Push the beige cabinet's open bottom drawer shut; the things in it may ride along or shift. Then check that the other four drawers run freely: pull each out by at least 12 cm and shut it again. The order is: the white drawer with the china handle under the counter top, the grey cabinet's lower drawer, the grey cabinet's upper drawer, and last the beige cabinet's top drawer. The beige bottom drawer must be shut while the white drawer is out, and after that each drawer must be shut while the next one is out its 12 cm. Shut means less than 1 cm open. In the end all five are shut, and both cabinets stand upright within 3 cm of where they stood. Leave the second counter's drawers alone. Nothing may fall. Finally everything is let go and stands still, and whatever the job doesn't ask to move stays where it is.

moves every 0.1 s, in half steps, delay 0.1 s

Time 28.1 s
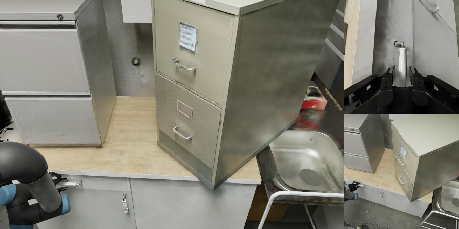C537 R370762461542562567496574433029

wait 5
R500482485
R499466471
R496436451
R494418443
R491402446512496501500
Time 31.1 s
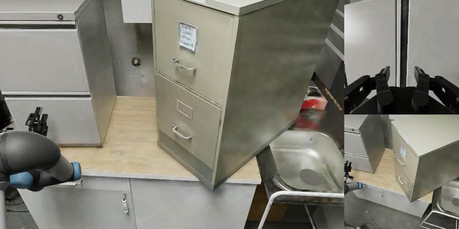C537 R363664482501461592500592539049

R500456543
R500482523
R500492510
hold
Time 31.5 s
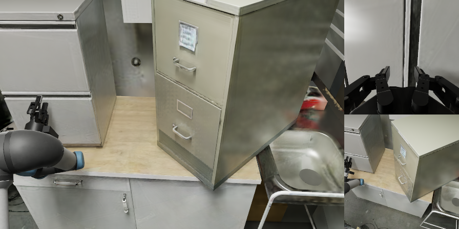C537 R363658487499459591500591541049

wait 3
R500498506
R501494513
R500494516
R500496516
R500498515
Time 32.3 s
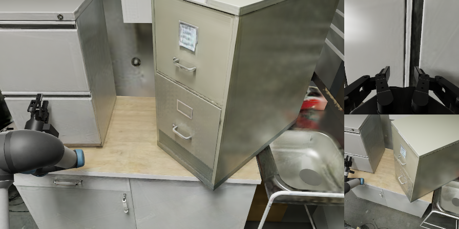C537 R363656490499459591500591541049

R500498515
R499500512
R500502510
R500502510
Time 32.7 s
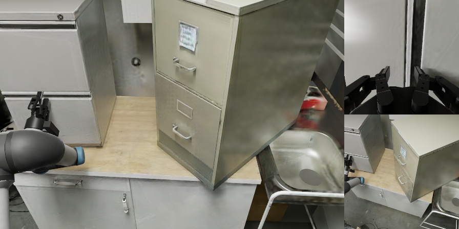C537 R363655492499459591500591541049

R501502511
R500502508
R500502506
R500502508
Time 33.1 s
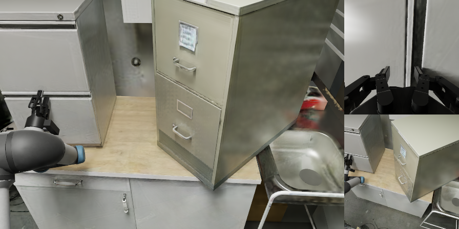C537 R363655493499459591500591541049

R500500508
R500498508
R500498508
R500496510
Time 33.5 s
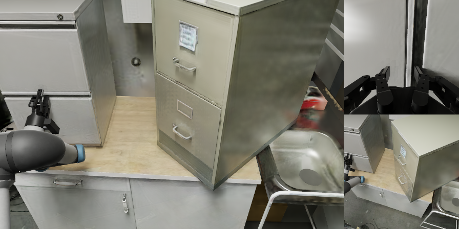C537 R363654494499459591500591541049

R500494508
R500494508
R501498504
hold
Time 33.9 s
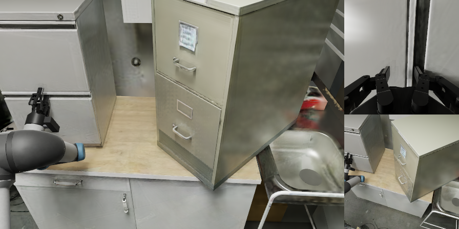C537 R363653495499459591500591541049

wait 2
R502496500
R501490502
R501488502
R500488500
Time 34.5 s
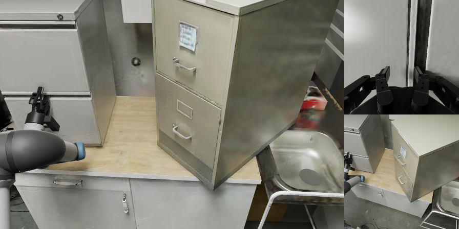C537 R363652496499459591500591541049

R501490496
R500490494
R500488490
R501488486
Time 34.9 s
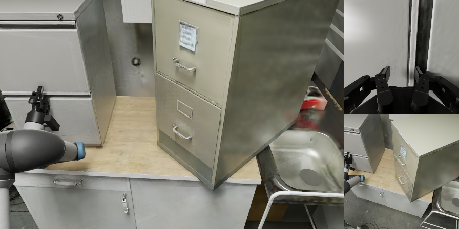C537 R363652495499460592500592540049

R501488478
R500486473
R500486467
R500486465
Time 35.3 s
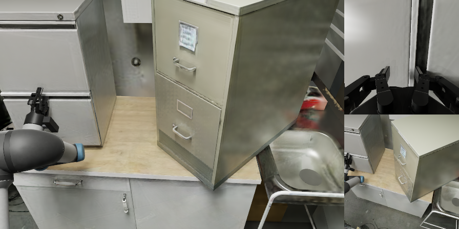C537 R363652491499460592500592540049

R499486461
R499486461
R500486459
R499486461
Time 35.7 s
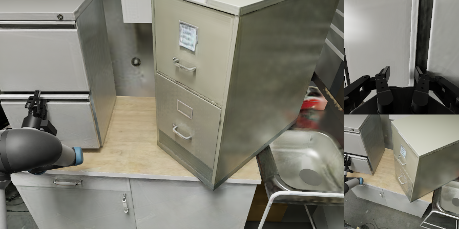C537 R363652486499460592500592540049

R501486463
R500486465
R501486463
R499486461
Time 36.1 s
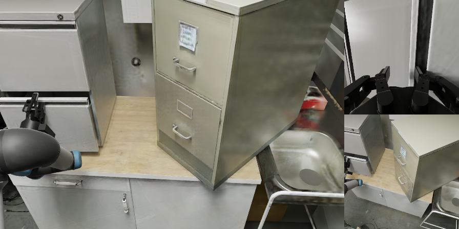C537 R363652480499460592500592540049

R500486459
R499486461
R501486461
R500486465
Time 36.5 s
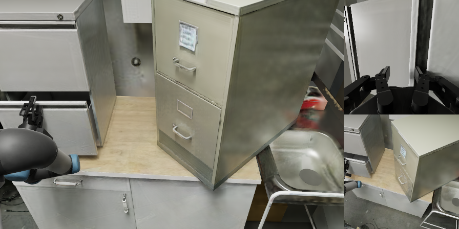C537 R363652474499460592500592540049

R501486463
R501486463
R500486459
R500486459
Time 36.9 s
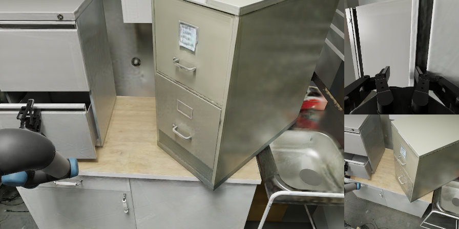C537 R364652468499461592500592539049

R501486461
R501486463
R500486467
R500486473
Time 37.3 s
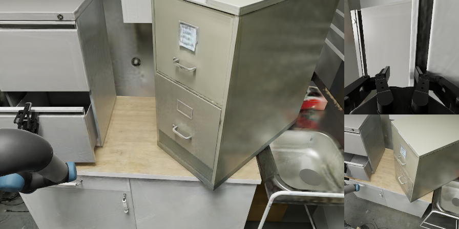C537 R364652463499461592500592539049

R501488478
R501490478
R501496480
R500500485
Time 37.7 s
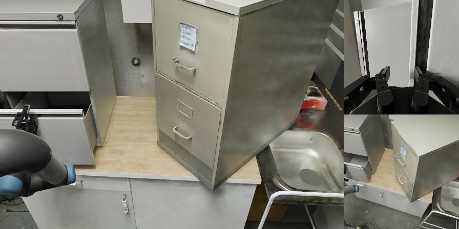C537 R364652460499460592500592540049

R500502490
R500506490
R499508487
R499508487
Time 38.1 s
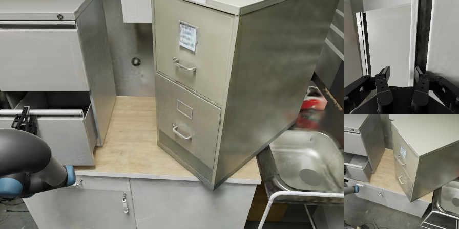C537 R364652459499459591500591541049

R499510489
R499510489
R498510491
R498508493
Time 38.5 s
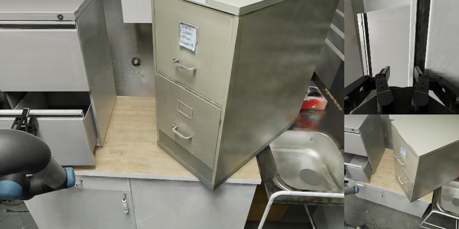C537 R364653457499459591500591541049

R498508493
R498510493
R498510493
R497510495
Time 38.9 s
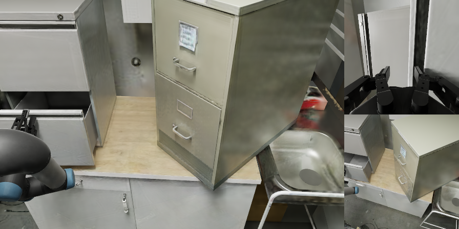C537 R364654456499459591500591541049

R498510493
R498510493
R498510493
R497510495
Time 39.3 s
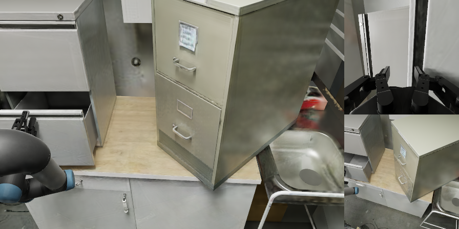C537 R364654456499459591500591541049

R497510495
R497510495
R497510495
R498510493
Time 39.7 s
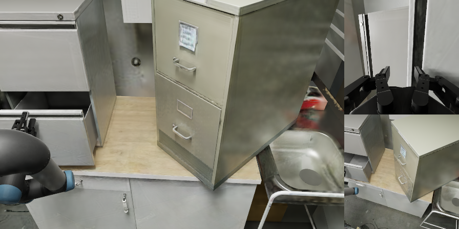C537 R364655455499459591500591541049

R497510495
R499508498
R498506500
R498506500
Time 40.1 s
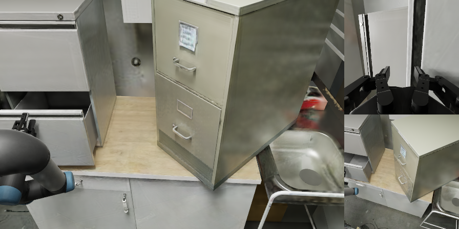C537 R364656454499459591500591541049

R499506498
R498504500
hold
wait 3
R500512498500500500460
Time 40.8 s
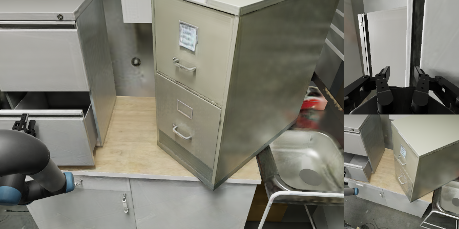C537 R364656454499459591500591541049

R501524496500500500460
R501532496500500500460
R500532498500500500465
R500532502500500500479
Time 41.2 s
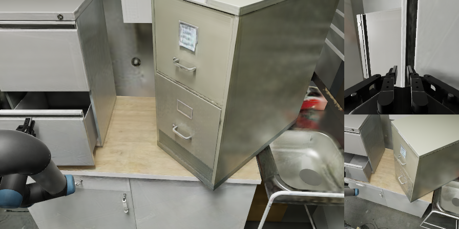C537 R364661454499459591500591541009

R499532504500500500491
R499530504
R499524512
R501518521
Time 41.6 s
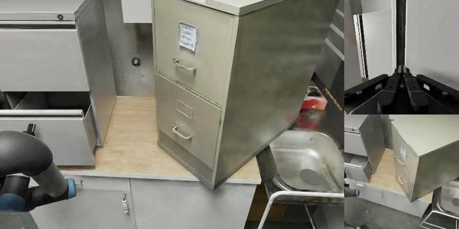C537 R364667455499459591500591541001

R500508523
R501504521
R501500519
R501500519
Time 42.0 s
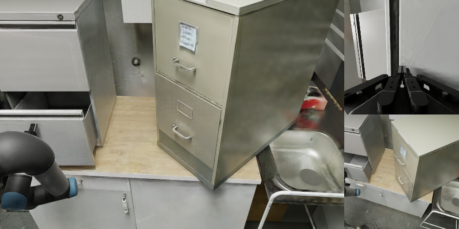C537 R363668459499459591500591541001

R501498521
R502498525
R502500532
R502500533
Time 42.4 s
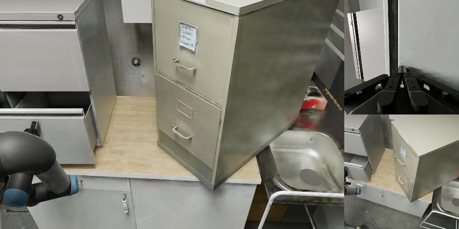C537 R363667462499459591500591541001

R501500535
R501500535
R501500535
R501500535
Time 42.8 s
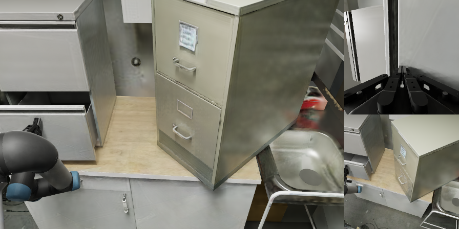C537 R363667469499459591500591541001

R501500535
R501500535
R503500536
R503500538
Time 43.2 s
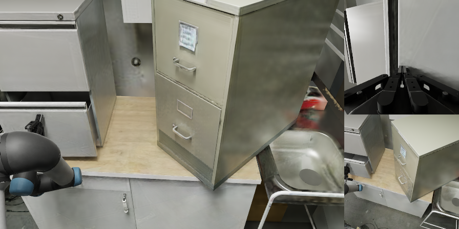C537 R363668475499459591500591541001

R501500537
R501500535
R502500523
R502500523
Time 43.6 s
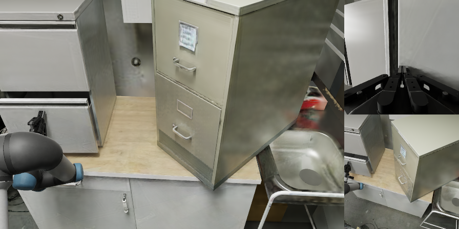C537 R363668480499459591500591541001

R503500528
R503500536
R503500538
R503500536
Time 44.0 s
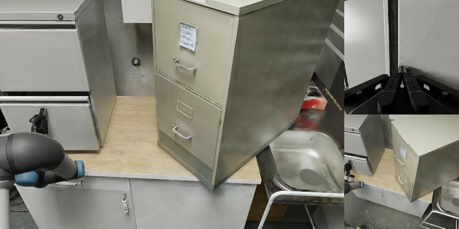C537 R363668485499459591500591541001

R503500536
R502500533
R502500532
R502500525
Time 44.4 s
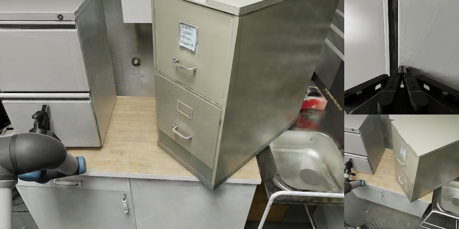C537 R363668490499459591500591541001

R503500519
R502500515
R503500513
R503500511
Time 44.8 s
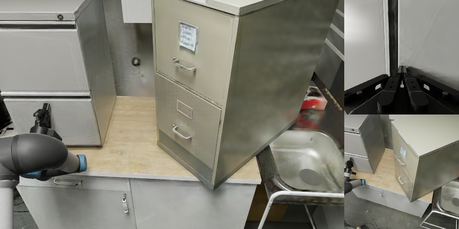C537 R363668493499459591500591541001

R504500509
R502500507
R502500507
R503500505
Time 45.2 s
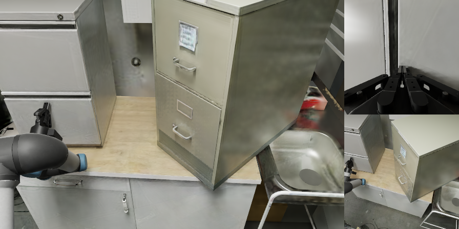C537 R363668494499459591500591541001

R503500505
R503482488
R504464474
R504426458500500502514
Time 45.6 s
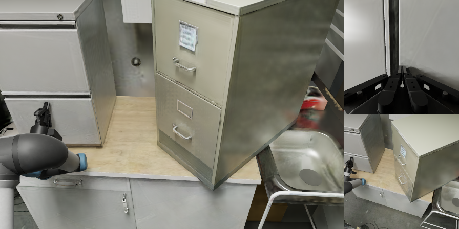C537 R363665492499459591500591541001

R502404451500500502508
R500380451500500500522
R499374452500500500512
R499366461502500500528
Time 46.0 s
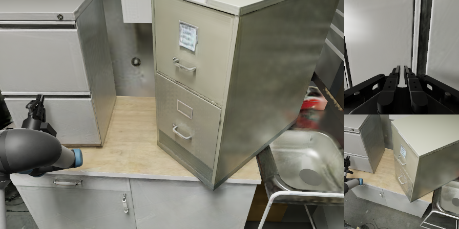C537 R364644483499460592500592540022

R499366465502500500517
R500366473502500500526
R500366475500500500515
R500366484500500500512
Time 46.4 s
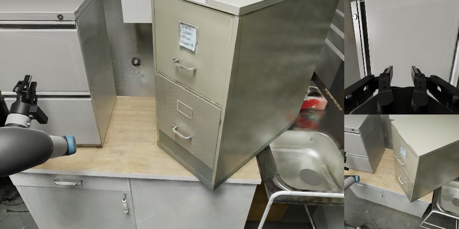C537 R364624479500460592500592540048

R499364489
R500364502
R500364508
R500372525
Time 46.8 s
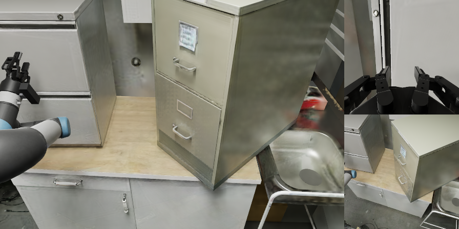C537 R363598480499460592500592540049

R501380537
R501410544
R502436542
R502472525
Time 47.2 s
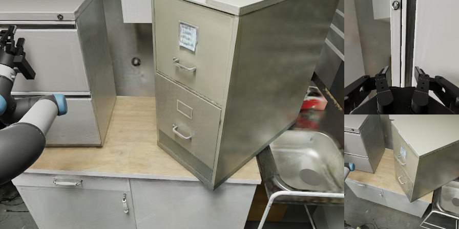C537 R363584487499460592500592540049

R503486511
hold
hold
R502496499
R502496499
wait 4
R500496506
R499494512
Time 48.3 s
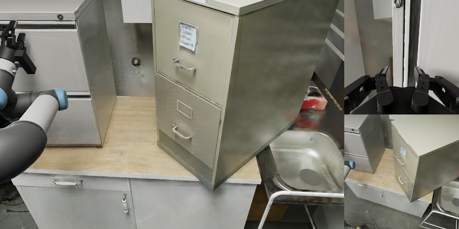C537 R363582488499460592500592540049

R500494518
R500498518
R500502516
R499502514
